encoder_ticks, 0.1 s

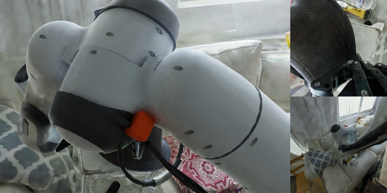R joints 66 48 -40 -112 10 144 28, 559 207 367, 11 -38 -92, 5 92 -38, 4. Camera -204 349 1153, 71 -30 -63, -39 -92 0
2802,2599,1597,779,2162,3684,2364,4

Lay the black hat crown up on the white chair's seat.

2833,2708,1565,871,2115,3687,2416,0
